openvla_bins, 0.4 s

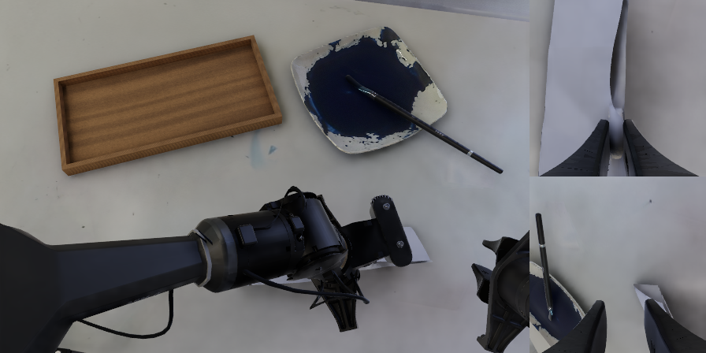R 278 102 508, 5 -13 99, -34 93 14, 25. L 104 125 566, 30 34 89, 18 90 -40, 9. Camera 644, 0 -40 -92

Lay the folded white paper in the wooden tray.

128 128 128 128 128 128 66 127 124 127 128 128 127 0
